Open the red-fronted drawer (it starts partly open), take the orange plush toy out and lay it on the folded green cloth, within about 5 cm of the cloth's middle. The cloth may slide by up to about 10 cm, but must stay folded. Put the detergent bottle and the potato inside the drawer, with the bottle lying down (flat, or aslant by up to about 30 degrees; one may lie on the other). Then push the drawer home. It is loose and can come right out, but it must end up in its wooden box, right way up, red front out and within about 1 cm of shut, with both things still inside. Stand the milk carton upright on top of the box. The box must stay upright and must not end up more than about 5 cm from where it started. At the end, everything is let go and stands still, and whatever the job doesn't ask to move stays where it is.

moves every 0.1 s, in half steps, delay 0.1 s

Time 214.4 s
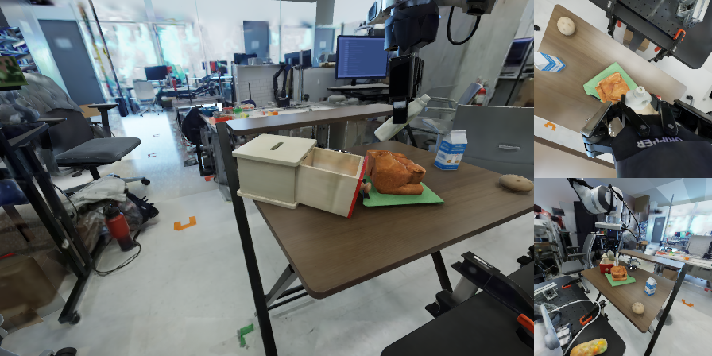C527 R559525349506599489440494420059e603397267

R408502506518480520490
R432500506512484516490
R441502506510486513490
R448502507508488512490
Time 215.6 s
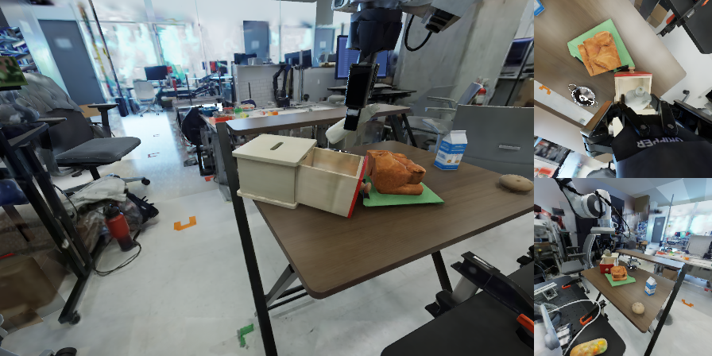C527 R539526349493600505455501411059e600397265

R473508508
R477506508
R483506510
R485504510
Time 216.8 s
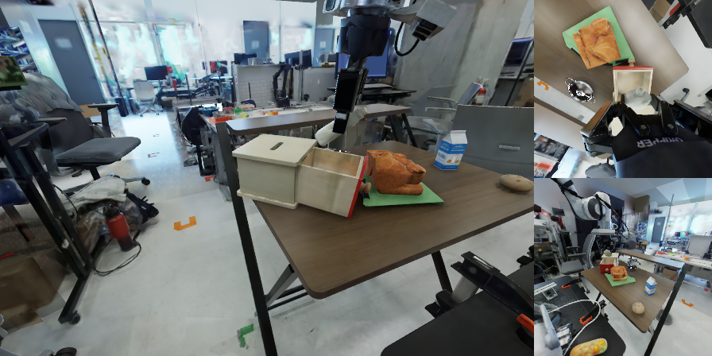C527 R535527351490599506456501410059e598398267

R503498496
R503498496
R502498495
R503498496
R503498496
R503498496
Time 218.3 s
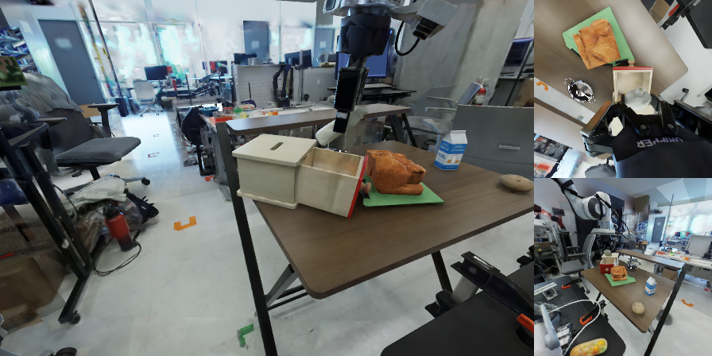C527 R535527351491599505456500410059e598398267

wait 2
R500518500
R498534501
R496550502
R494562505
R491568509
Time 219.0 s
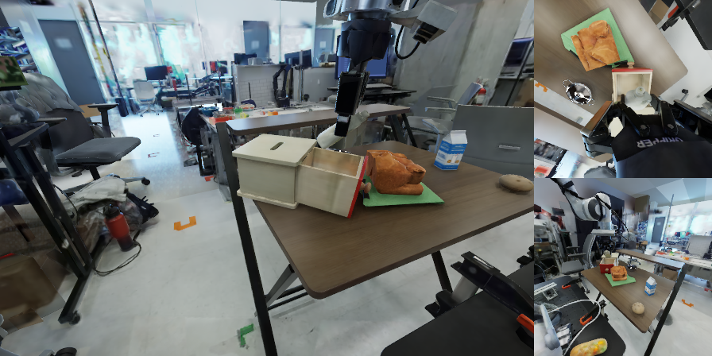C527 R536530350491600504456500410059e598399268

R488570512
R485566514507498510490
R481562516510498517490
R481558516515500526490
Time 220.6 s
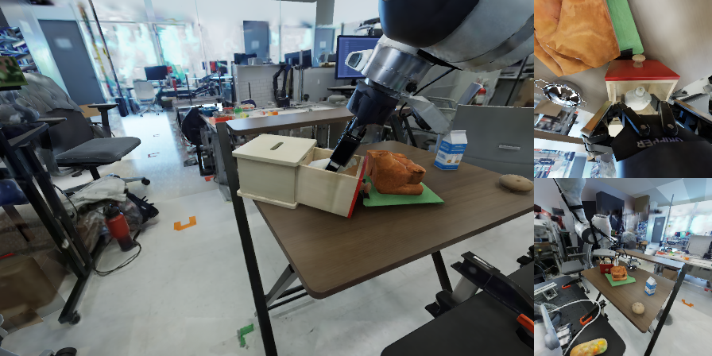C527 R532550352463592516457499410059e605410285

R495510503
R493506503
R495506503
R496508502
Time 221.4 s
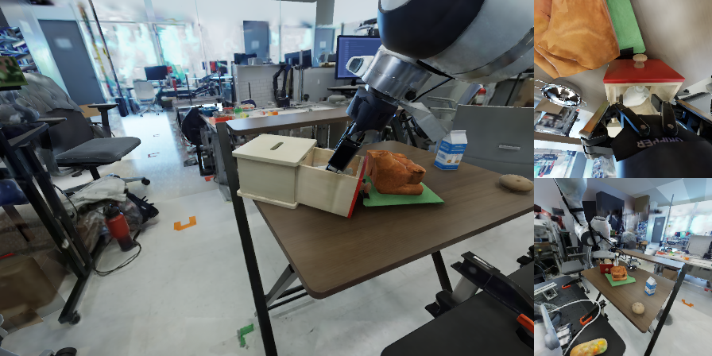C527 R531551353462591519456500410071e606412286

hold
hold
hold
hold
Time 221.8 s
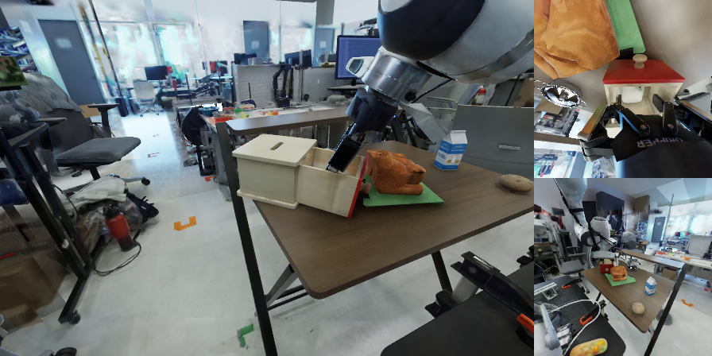C527 R531551353462591519456500410071e606412286

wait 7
R500460500500500500488
R500420500500500500488
R507388497498500496492
R517372490495500494500
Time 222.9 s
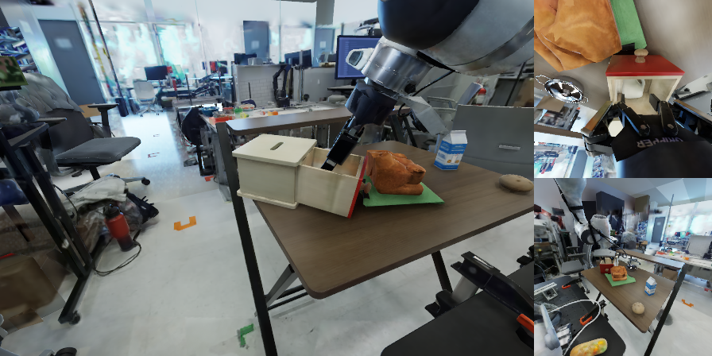C527 R530544355461590520457501410058e607408283

R550380485492502488500
R583394483490504485500
R607430482490506485500
R618458484490506485500
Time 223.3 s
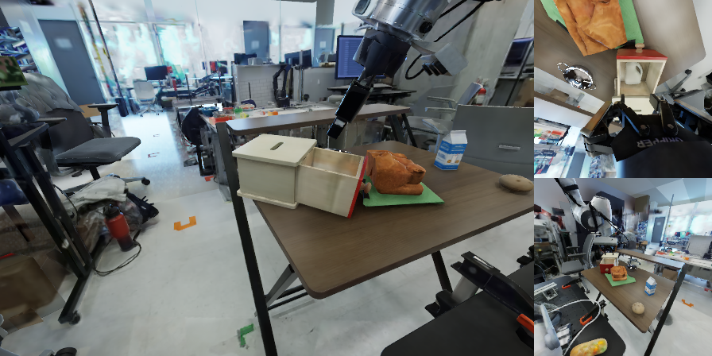C527 R536527355465592517458501409059e610398272

R618478484491504486500
R588490485493502490500
R584496486493502490500
R587500487493500490500
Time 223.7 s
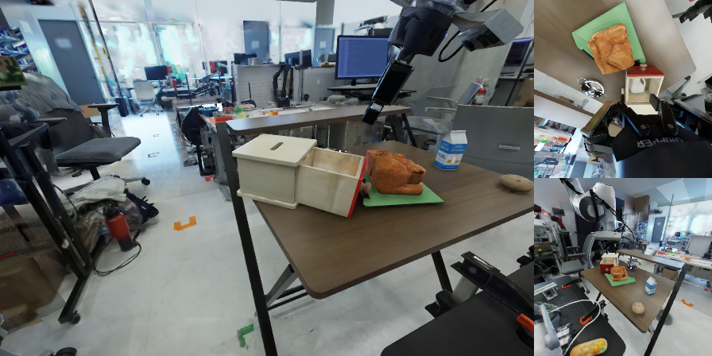C527 R551524355470594515456501410059e614394266

R597502489493500490500
R580500491494500492500
R582502490496500491515
R583506489496500491515
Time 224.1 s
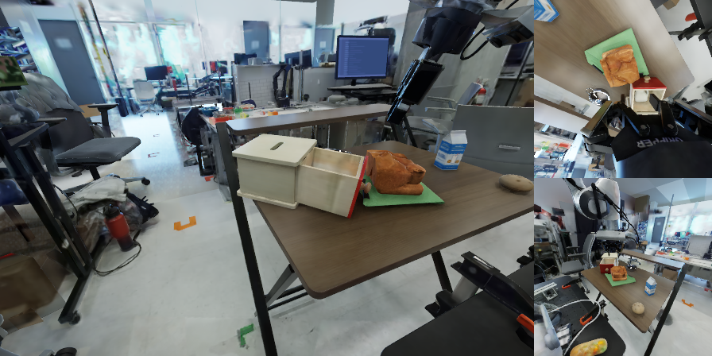C527 R563525356474596513456500410062e617392264

R595508490495500489512
R577506490494500492500
R581508493494500492500
R585510493495498489500
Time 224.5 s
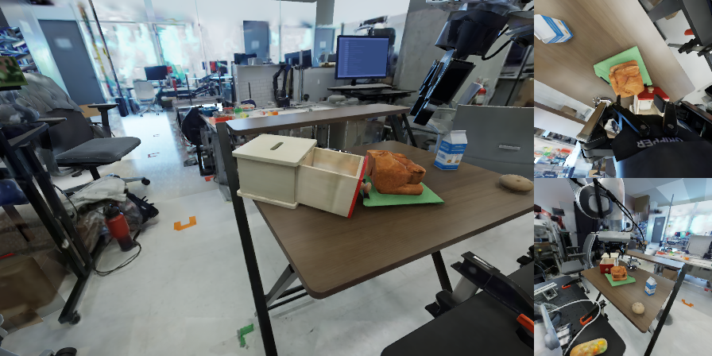C527 R574527356477597512455500410074e619392263

R596514492495498489500
R578510492495498489500
R581512493495498489500
R585514493495498489500
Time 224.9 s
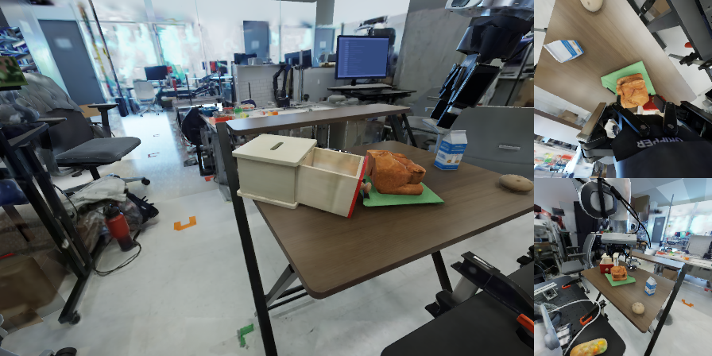C527 R586529356480597510455500411074e621392263

R594518493494498487500
R578516492495498489500
R579520494495498489500
R582524494495498489500
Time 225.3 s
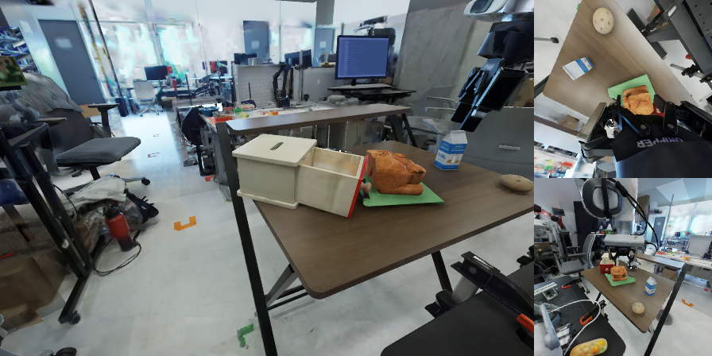C527 R598531356484598509455500411074e623392264

R591528496492498488500
R573526496493498490500
R577530499493498490500
R580532502493498490500
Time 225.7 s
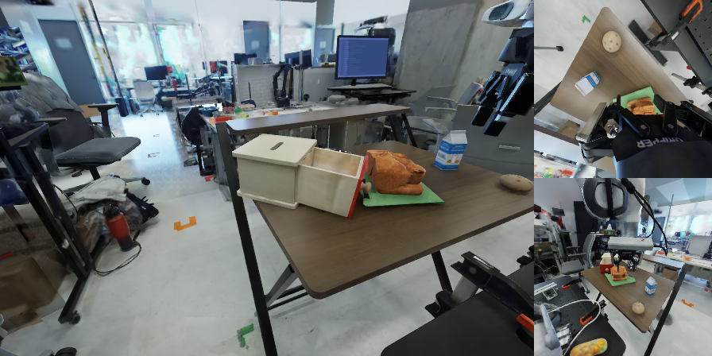C527 R609534356488599507455501411074e625392265

R590536504493498490500
R573532505494498492500
R575534509493498490500
R573536510493498490500
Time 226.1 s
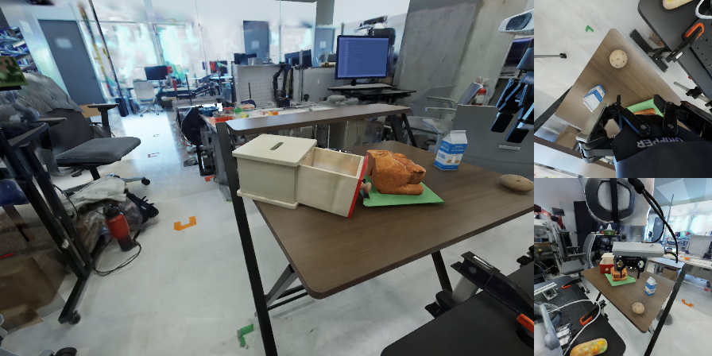C527 R620538355491599505455501411074e628394267

R576536510493498490500
R571534510494498492500
R562534510494498492500
R553532510494498492500
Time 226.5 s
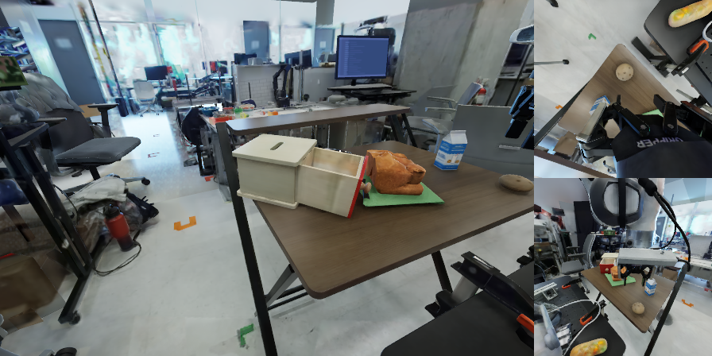C527 R630541355494600503455500411074e630395270

R542530509496498491500
R536526510497498493500
R531522510497498493500
R529520510497500493500
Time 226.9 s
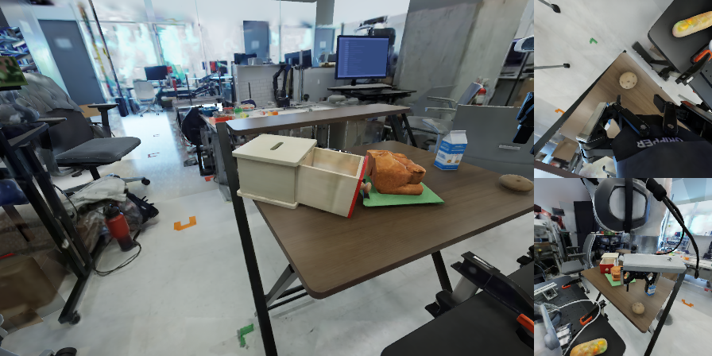C527 R635544355497600502456500410074e631397272

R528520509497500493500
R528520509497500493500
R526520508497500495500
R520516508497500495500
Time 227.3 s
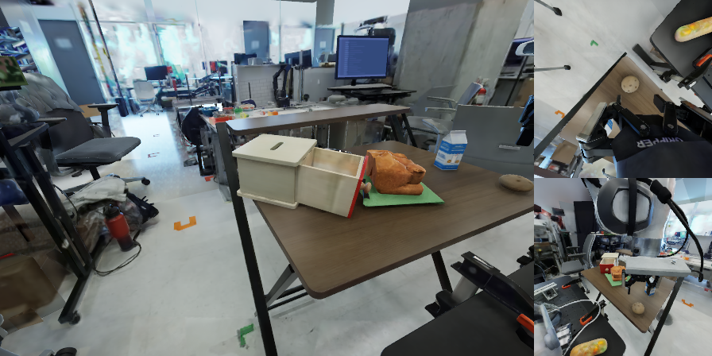C527 R637546356498600501456500410074e631398273

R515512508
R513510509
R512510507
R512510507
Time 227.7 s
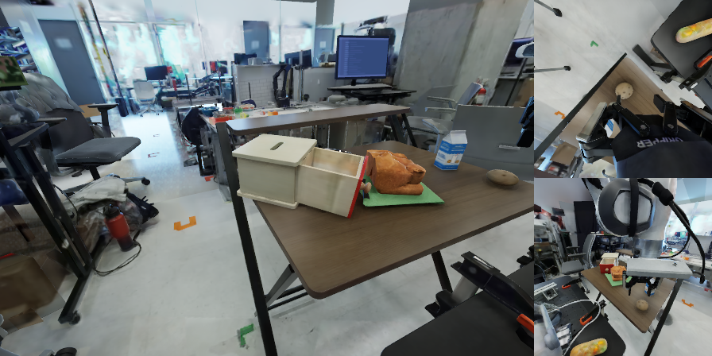C527 R638546356498600501456500410074e632398274

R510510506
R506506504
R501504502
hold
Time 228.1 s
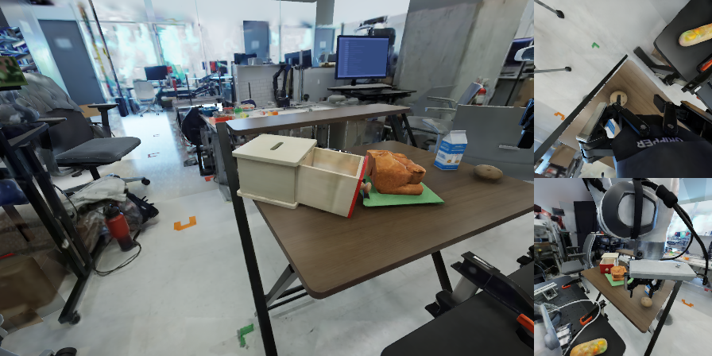C527 R640548357500600500456500410074e632399275

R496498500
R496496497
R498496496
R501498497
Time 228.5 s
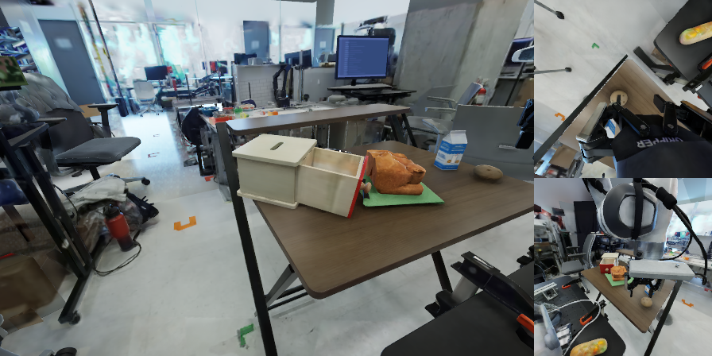C527 R639548357500600500456500410074e632400276

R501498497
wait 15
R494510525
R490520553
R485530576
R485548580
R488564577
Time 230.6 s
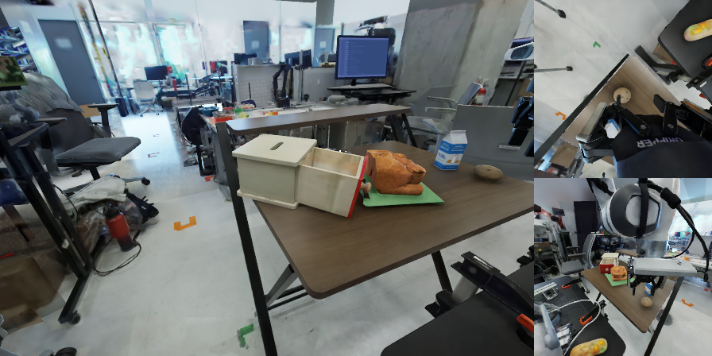C527 R638548363500600501456501410074e631402279

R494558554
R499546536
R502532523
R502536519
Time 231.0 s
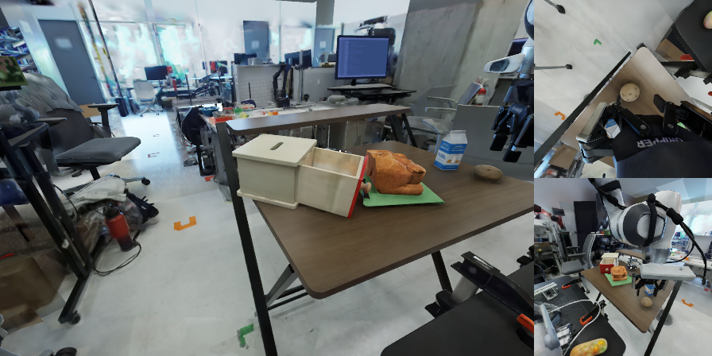C527 R637553368500600500456500410074e631407284

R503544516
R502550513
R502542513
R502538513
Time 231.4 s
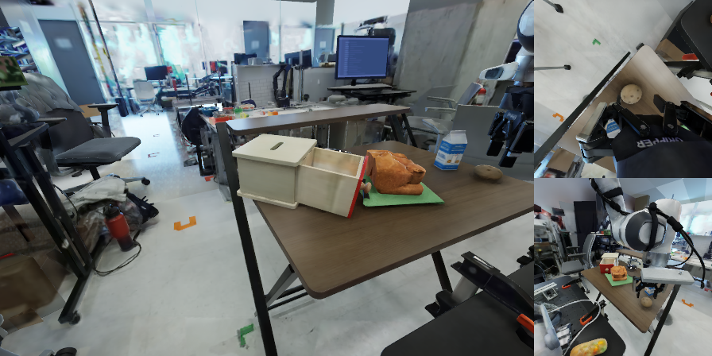C527 R636557368500600498456498410074e631410287

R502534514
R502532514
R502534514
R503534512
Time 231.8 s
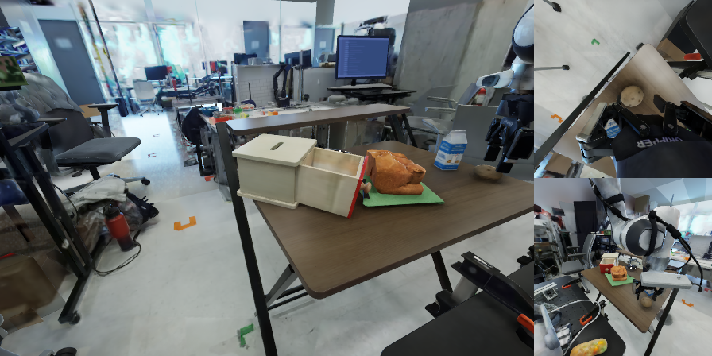C527 R636560368499600498456498410074e632412289

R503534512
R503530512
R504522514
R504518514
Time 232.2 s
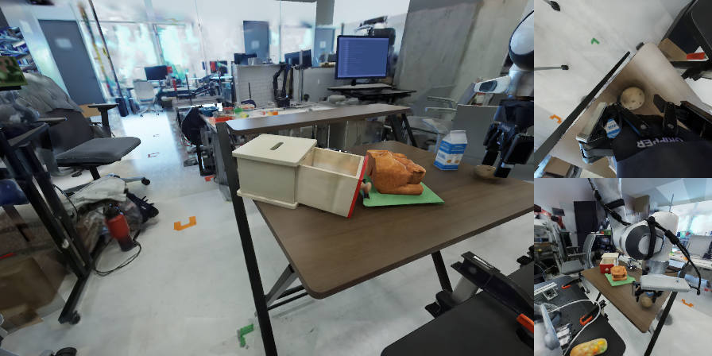C527 R636563368499600498456498410074e632413290

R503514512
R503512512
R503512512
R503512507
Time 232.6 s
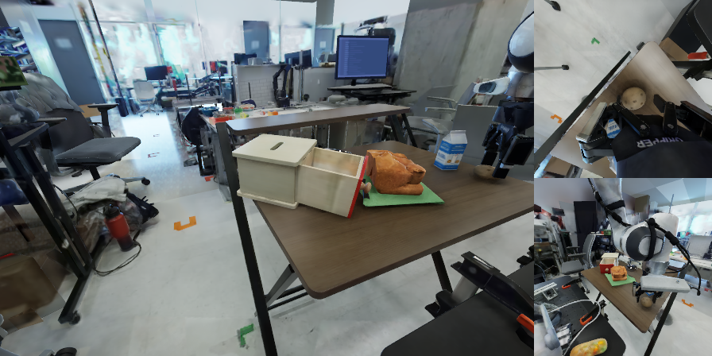C527 R637564369500600499456499410074e632414290

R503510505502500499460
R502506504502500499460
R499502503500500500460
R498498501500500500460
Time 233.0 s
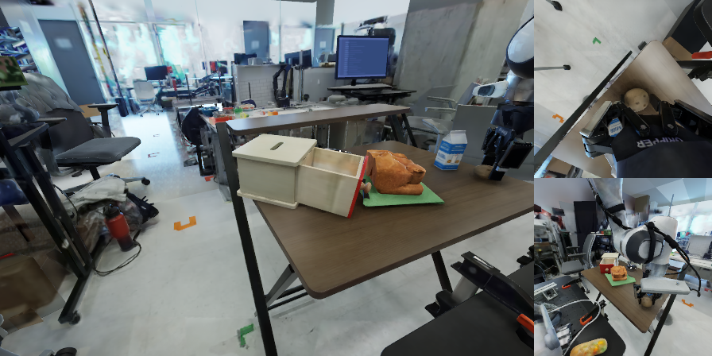C527 R637565370500600500456500410050e632415291

R500496500500500500460
R499498498500500500460
R501498497500500500460
R501498497500500500460
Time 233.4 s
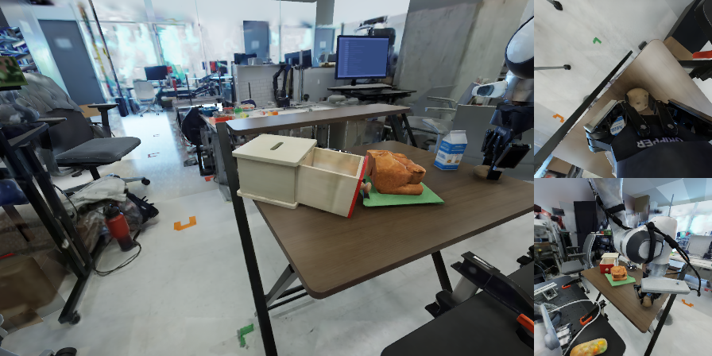C527 R637565370500600500456500410045e632415291

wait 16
R495456498
R490414498
R470376492
R452354483499500503490
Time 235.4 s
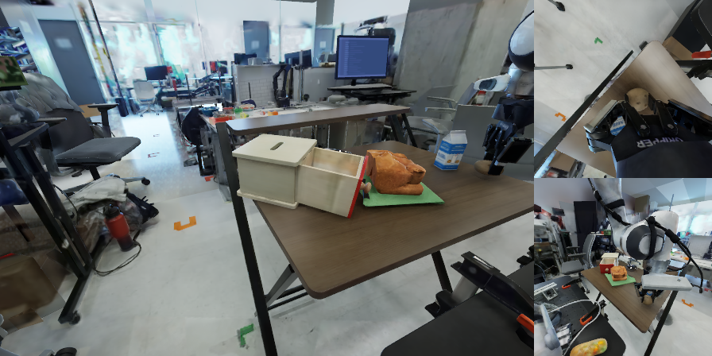C527 R636558372500600502456502410045e631410287

R424354474
R407364467
R389382462496502506490
R380394462496502506490
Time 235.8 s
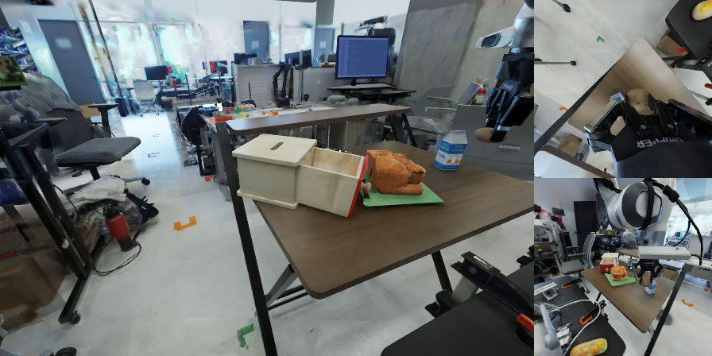C527 R625536370500600503457503410045e627399276

R385418464496502506490
R396434467496502506490
R405446472496502506490
R432464479496502506490
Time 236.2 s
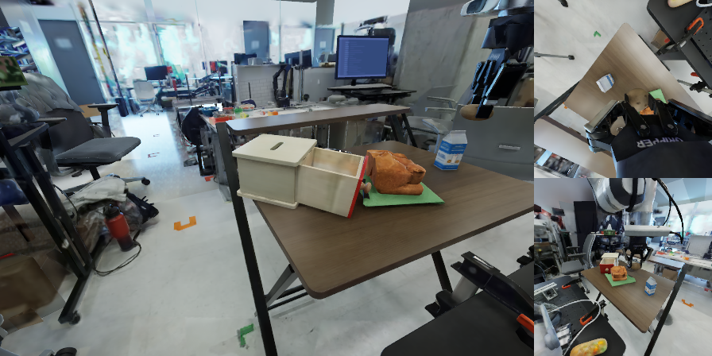C527 R609525366499600503457502410045e623394267

R431468482496502506490
R425470482495504504490
R411466480495504504490
R426472484
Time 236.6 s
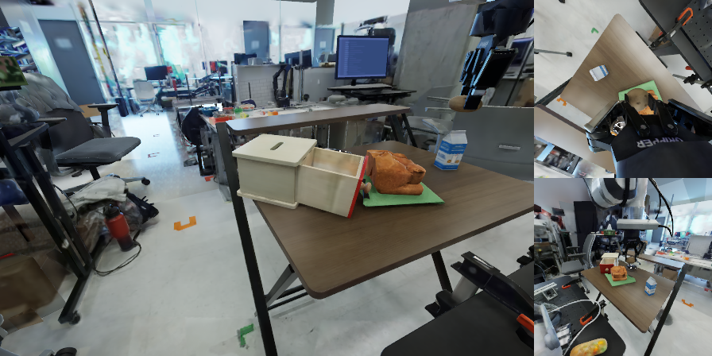C527 R599521364498600503456502410045e620392264

R422472484
R420472485498502505490
R408472484
R425478487
